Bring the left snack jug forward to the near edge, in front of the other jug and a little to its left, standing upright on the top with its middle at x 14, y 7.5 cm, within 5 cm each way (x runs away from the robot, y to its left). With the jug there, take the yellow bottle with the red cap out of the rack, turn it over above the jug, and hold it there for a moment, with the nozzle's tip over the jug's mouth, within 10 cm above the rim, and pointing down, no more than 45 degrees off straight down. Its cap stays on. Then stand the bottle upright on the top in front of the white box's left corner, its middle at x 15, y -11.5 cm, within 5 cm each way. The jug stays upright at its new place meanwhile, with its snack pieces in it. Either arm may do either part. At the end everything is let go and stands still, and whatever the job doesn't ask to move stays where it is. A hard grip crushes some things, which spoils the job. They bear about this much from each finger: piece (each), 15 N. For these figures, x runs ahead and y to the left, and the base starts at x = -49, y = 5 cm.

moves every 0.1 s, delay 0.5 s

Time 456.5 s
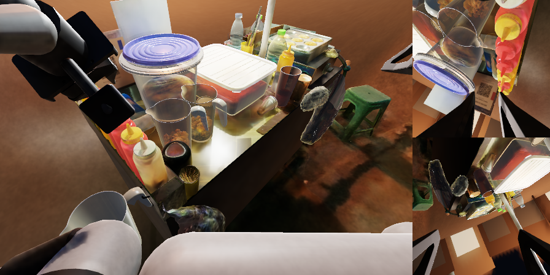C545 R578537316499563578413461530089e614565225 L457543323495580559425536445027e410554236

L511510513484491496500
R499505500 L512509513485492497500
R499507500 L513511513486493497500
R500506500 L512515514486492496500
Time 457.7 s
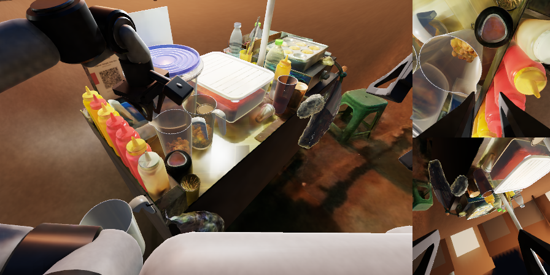C545 R578544316499563578413461529089e611569220 L468571338502600505455505411027e412533264

L503509501
L503510501e502493504
L503510501e502492504
L502504500
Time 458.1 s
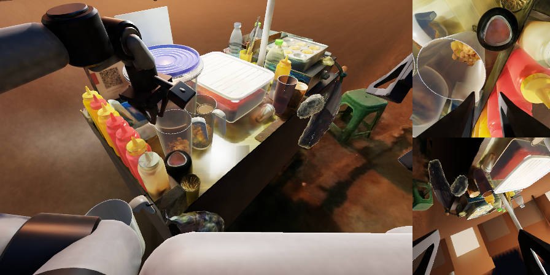C545 R578545316499563578413461529089e611569220 L469574339502600504455505411027e412530265

hold
hold
hold
hold
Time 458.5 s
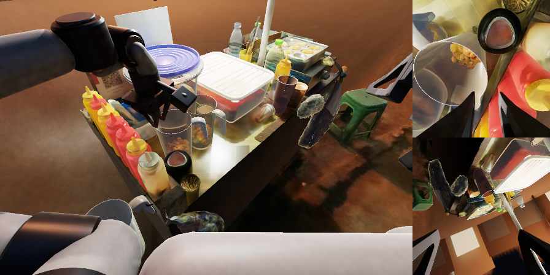C545 R578545316499563578413461529089e611569220 L470577340502600503455504411027e412529266

L501505500
L501511500499499500500
L501522500
L501529499
L501521498
L501514498
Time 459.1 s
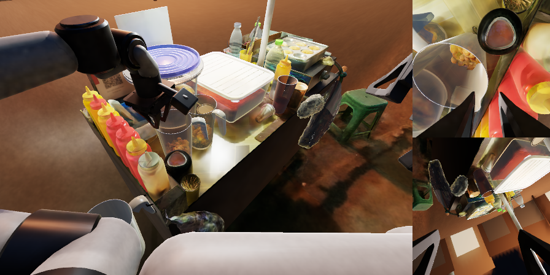C545 R578545316499563578413461529089e611569220 L470578340502600504455504411027e413529267

L500513500
L500511499499500501474e501495503
L499506498499500501474e501494502
L500498501500500500488
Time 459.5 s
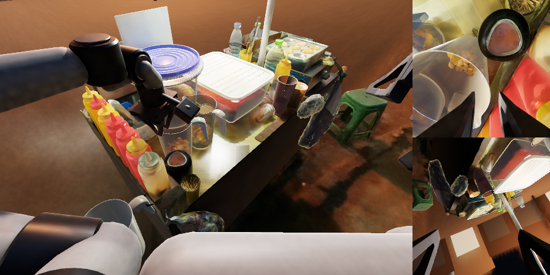C545 R578545316499563578413461529089e611569220 L471586340502600503456504410027e413530268

L500497501
L500497502
L500497502
L500490502
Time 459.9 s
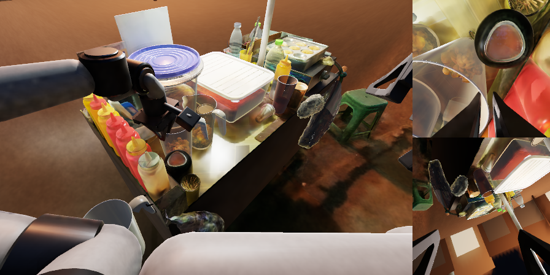C545 R578545316499563578413461529089e611569220 L471591340502600502456502410009e413530268

L500483501
L499478501
L499476502
L500483503
L500491503
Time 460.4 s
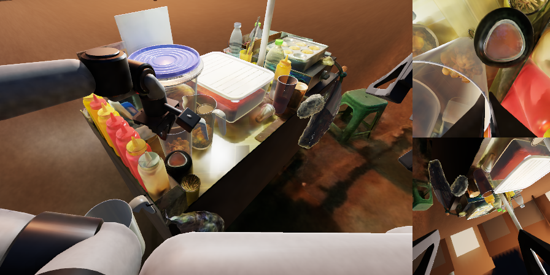C545 R578545316499563578413461529089e611569220 L471590340502600502456502410004e413529269

L500496501
L500496501
L500496501
L500497501
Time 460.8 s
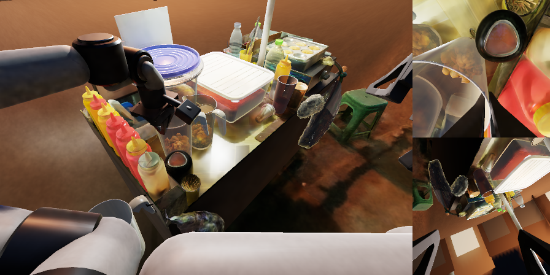C545 R578545316499563578413461529089e611569220 L471584340502600501456502410004e413528268

L499498501
hold
hold
hold
hold
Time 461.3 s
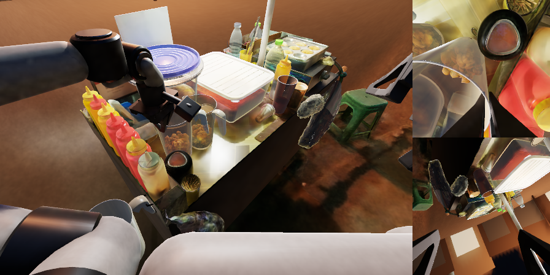C545 R578545316499563578413461529089e611569220 L471583340502600502456503410004e413527268

L501492500
L502484500
L504465501
L505452501
L509449497
L513454491
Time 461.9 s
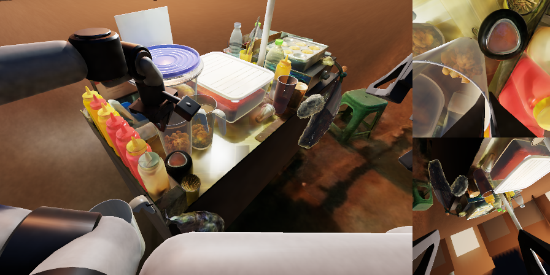C545 R578545316499563578413461529089e611569220 L471583340502600502456503410004e413527268

L522472486
L529485487
L525495489e512474505
L526505491e514474507
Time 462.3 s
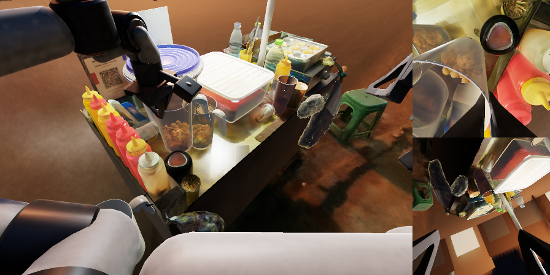C545 R578545316499563578413461529089e611569220 L473569339503600502456503410004e414523268

L529511494
L525512495
L516522496
L510534498
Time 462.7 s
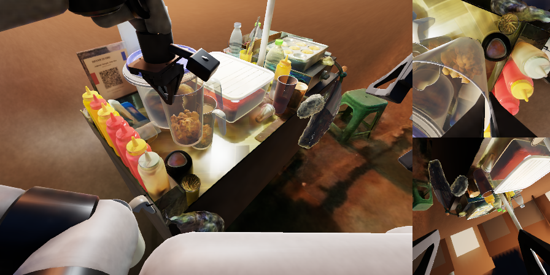C545 R578545316499563578413461529089e611569220 L482558334503600502456503410004e417515269

L507531497
L505531496
L505531499
L504532499e501515512
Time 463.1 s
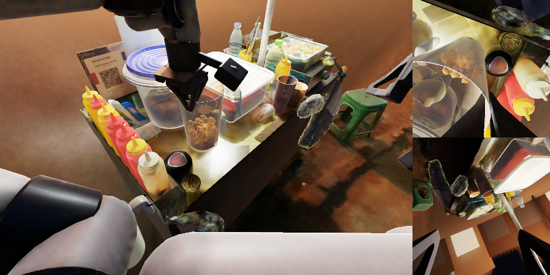C545 R578545316499563578413461529089e611569220 L492561332503600503455504411004e423508272

L502529497e500516511
L501524498
L501519499
L500516500
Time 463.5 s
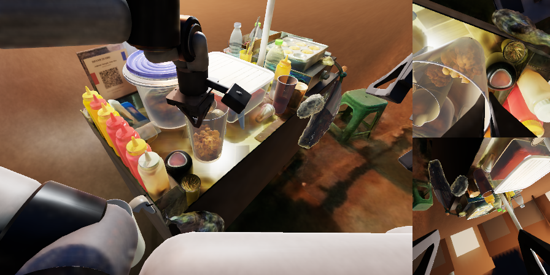C545 R578545317499563578413461529089e611569220 L495573331503600502456503410004e424510276

L499510500
L498509500
L498510500
L498512500
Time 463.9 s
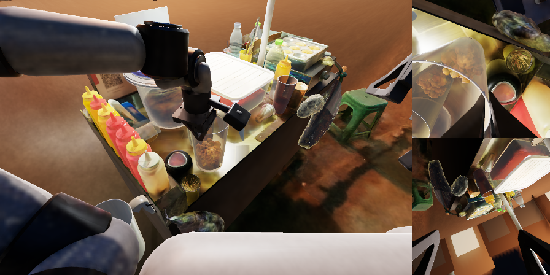C545 R578545317499563578413461529089e611569220 L496582331503600501456502410004e424514280

L498512499
L498509499
L498508499
L498509500
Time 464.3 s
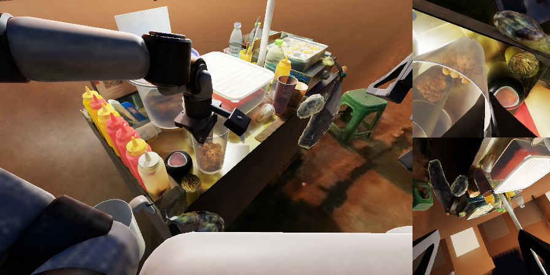C545 R578545317499563578413461529089e611569220 L497585331503600502456503410004e425516281

L497508500500500502523
L497506499500500502523
L497504499500500501517
L498505498
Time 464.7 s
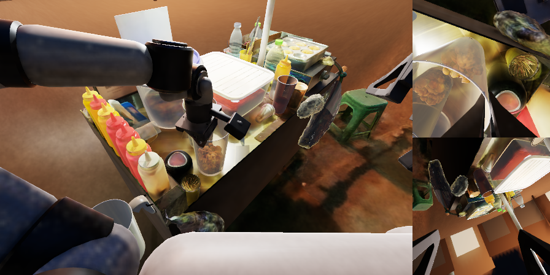C545 R578545317499563578413461529089e611569220 L497588331503600502456503410004e425516281

L498505498
L498505498
L498504498
L499502499
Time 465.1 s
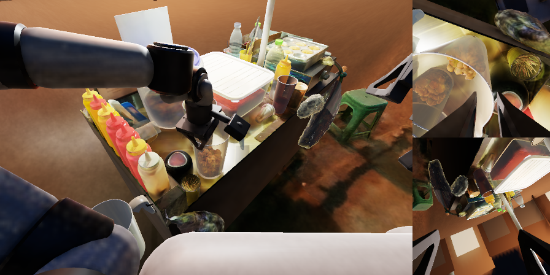C545 R578545317499563578413461529089e611569220 L497589331503600503455504411024e425517282

hold
hold
hold
hold
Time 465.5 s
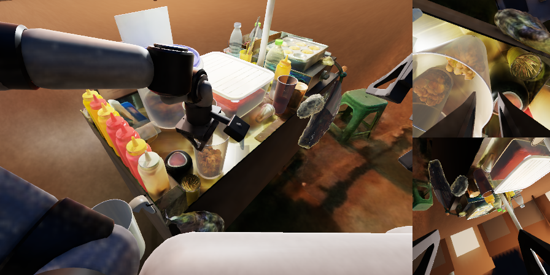C545 R578545317499563578413461529089e611569220 L497589331503600503455503411025e425517282

L500492500
L500485500
L498468501
L497455501
L487451510501500499540
L475458515501500499540
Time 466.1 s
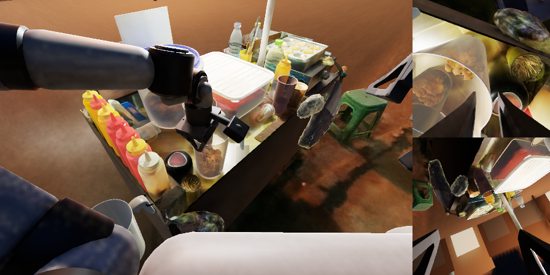C545 R578545317499563578413461529089e611569220 L497590331502600502455503411025e425516282

L468471517501499498540e483512482
L469479516501499498532e484515485
L469484515500500499521
L481490508499500499508
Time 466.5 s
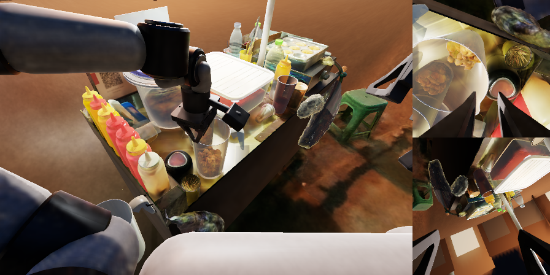C545 R578545317499563578413461529089e611569220 L495579331500600502455502411032e424514278

L480491509
L473491513
L466491517
L467493515500501499500
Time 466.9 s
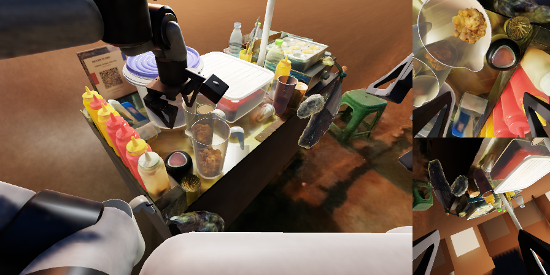C545 R578545317499563578413461529089e611569220 L483569337501600503455503411085e419516272

L466496515e495500494
L465497515499501499500e496497496
L480492510
L481489512502502500500
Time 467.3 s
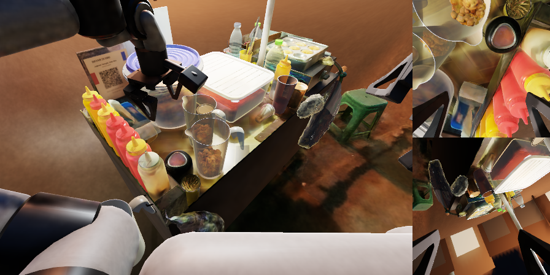C545 R578545316499563578413461529089e611569220 L473566342501600503455503411089e416519270

L473495514
L464498517499500500500
L478500508e501490501
L479499508499502501500e503486502
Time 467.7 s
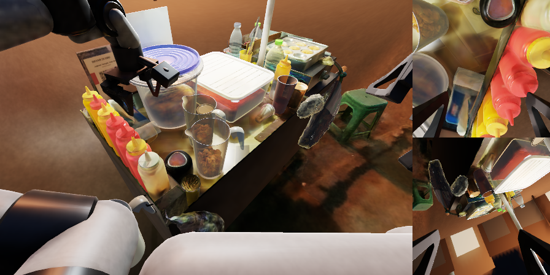C545 R578545317499563578413461529089e611569220 L460567348501600500454500411089e414521268

L476493514501503501500
L468491519502502500500
L479497511
L480502509e507486507
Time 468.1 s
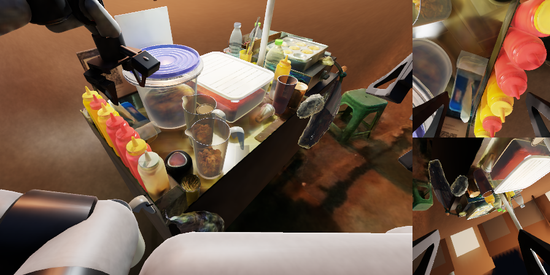C545 R578545317499563578413461529089e611569220 L450565353502600501452502412089e414521268

L474501513499502501500e510482511
L467495516
L484492512
L486501508
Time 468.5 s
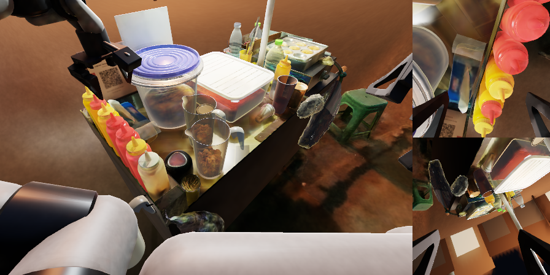C545 R578545317499563578413461529089e611569220 L439564358501600501450501413089e415517270

L484506507499502499500e509492511
L481505507e510490512
L487501507
L492497508
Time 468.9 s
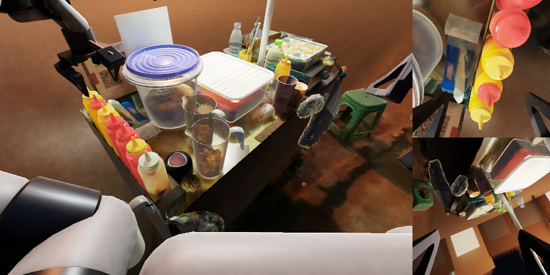C545 R578545317499563578413461529089e611569220 L429565363499600501449500414089e418513274

L493499505
L495502503e506495506
L496500504e507493507
L494498504
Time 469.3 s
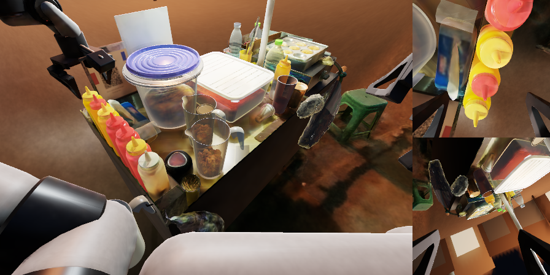C545 R578545317499563578413461529089e611569220 L422568365499600499449498414089e421512278

L496497505
L495500504
L498501502
L501498501e504494502
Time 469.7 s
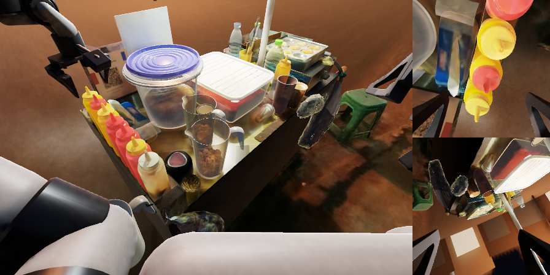C545 R578545317499563578413461529089e611569220 L419569367499600499448499414089e423511281

L502496501e504492502
L502495501
L504496501
L502498501
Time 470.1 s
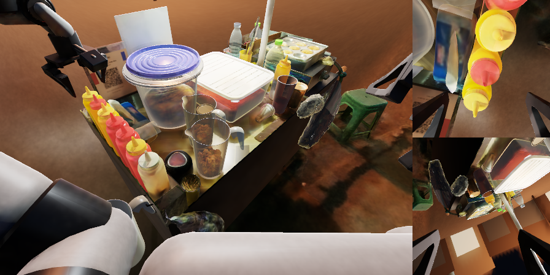C545 R578545317499563578413461529089e611569220 L416569368499600499448499414089e425511282

L502498500
L501498500
hold
hold
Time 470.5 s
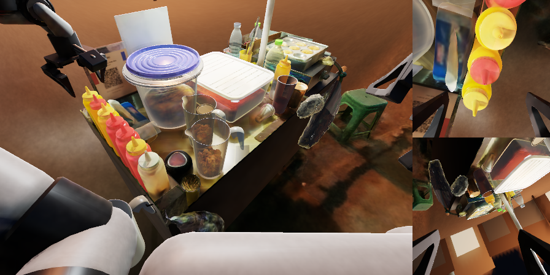C545 R578545317499563578413461529089e611569220 L416569368499600500449499414089e425510283

L500506500
L501513500
L501525499
L499532498
L499525498
L499520499
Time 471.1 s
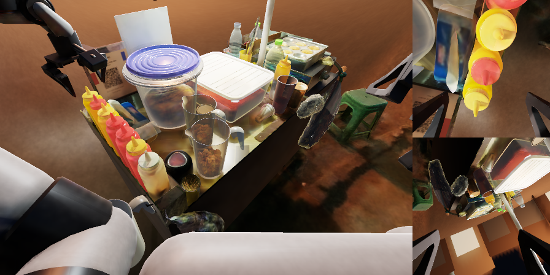C545 R578545317499563578413461529089e611569220 L416569369500600500448500415089e425510283

L499517500
L499517499
L500515499
L500511500
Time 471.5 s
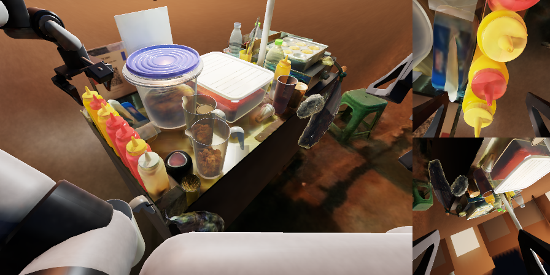C545 R578545317499563578413461529089e611569220 L417578369500600500447500415089e425512284

L500506501
L500506501
L499506501
L499507500
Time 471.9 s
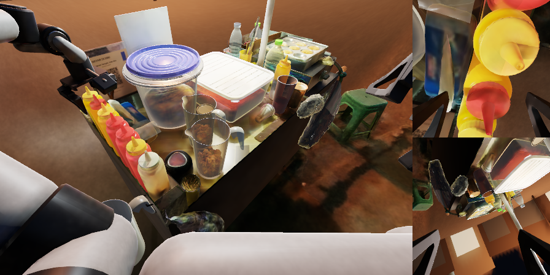C545 R578545317499563578413461529089e611569220 L417585368500600500448500415089e424515284

L500507500
L500507500
L499504501500500501460
L500502501500500501460
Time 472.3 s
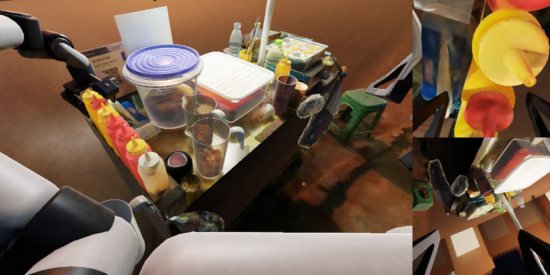C545 R578545317499563578413461529089e611569220 L417588368500600500448500415089e424516285

L500500501500500501460
L499499501500500501460
L499499501500500500460
L500499501500500500460
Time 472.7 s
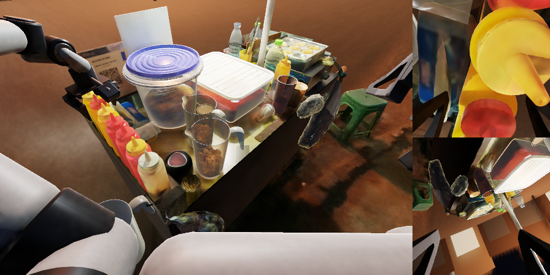C545 R578545317499563578413461529089e611569220 L417590368500600500448500415082e424517285

hold
hold
hold
hold
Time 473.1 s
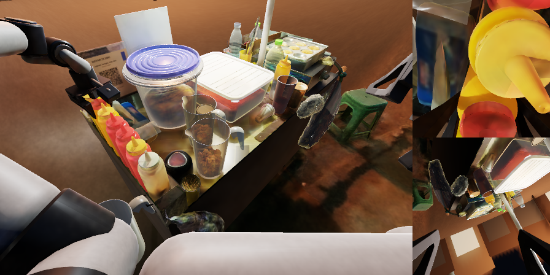C545 R578545317499563578413461529089e611569220 L417591368500600500448500415056e424517285

R496499501501498500500 L499492500500499500490
R491499503503496499500 L499484500500498500490
R484499505505492499500 L499471500501496500490
R479498505506490499500e501501505 L500459502502496500490
R481498505506491498500e502497501 L499458502502496500490
R480498505506490498500 L499460501501495500490
R478500506505489498500 L499459500501495500490
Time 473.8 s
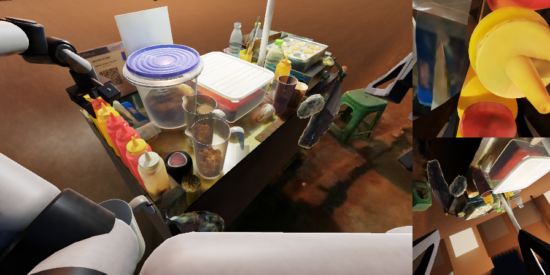C545 R577545317497562578412461528089e611569220 L417590368500600499448499415056e424517285

R476501506505489498500 L499457500502495500490
R486500503503494498500 L499471501502497500490
R486500504503493499500 L500471500502496501490
R481498506506491499500 L501466499501494502490
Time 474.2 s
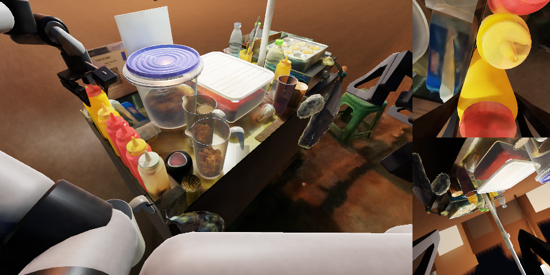C545 R569544319487555582409460513089e611569221 L418578368499600499452499412056e425511283

R476499506507489498500 L504456500502494503490
R475501506506489498500 L508454501504494504490
R475501506505488498500 L510457499503493505490
R475499505506489498500 L511460498502493505490e521473493
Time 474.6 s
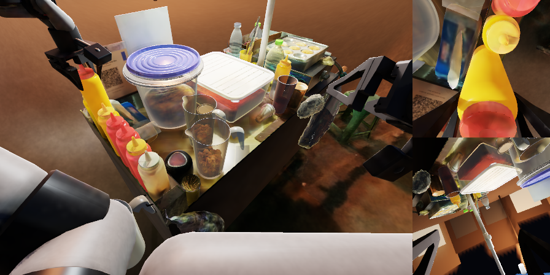C545 R562545321478550583408462498089e613565220 L418566368499600500456500410056e426506280

R474499506507489499500e509499519 L517465501502491504490e527479497
R473502507507487498500 L525469505502490504490
R476503506506489498500 L526477505501493502490
R477500505507489499500 L529485501500494501490
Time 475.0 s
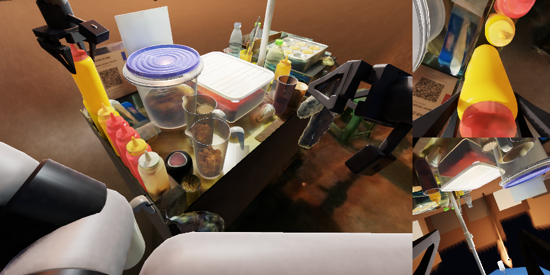C545 R553544323466543584408465481089e615561221 L420552368494600502465500406056e429500278

R475500505507488499500 L533490497500494499490
R476502505506489499500 L535490496501496499490
R475502505506489498500e505495522 L534491492501498499490e508495489
R476502506506489498500 L532495487
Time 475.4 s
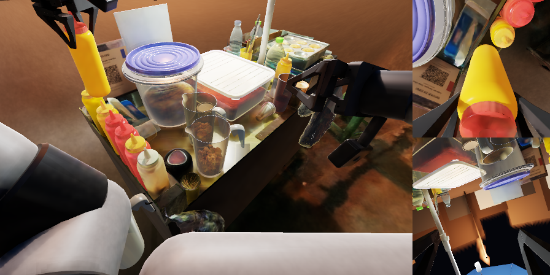C545 R546543327453537580412469463089e621557229 L430539369490599503478500402056e440491277

R476500506506489499500 L534499482500500498490
R485498503504493500500 L520496490
R485498503504493499500 L521493492503500498490
R481497506506491499500 L527495487502499497490
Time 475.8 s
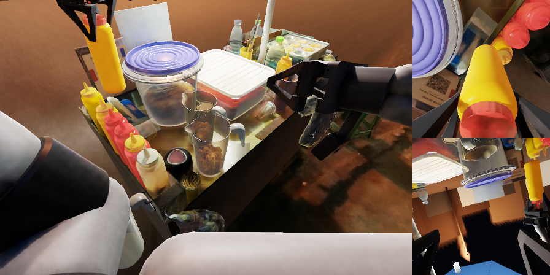C544 R533541330442531576418474448089e618552236 L438534371491600501484500401056e441485278

R475499506507489499500 L536497482501501497490e498494486
R484500503504493499500 L522494490e496498491
R485499503504493499500 L520495491
R481497505506491499500 L526498487501499497490
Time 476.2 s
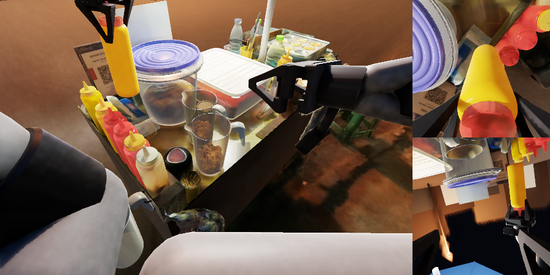C544 R525541332433527569426479437089e619548244 L449534365492600500485499401056e443481274

R475499505507489499500e499478527 L535499482500501497490
R483500502504492499500e500482518 L521496490
R482496500506492498500 L520495491
R477496504508490498500 L527498487502499498490e499498494
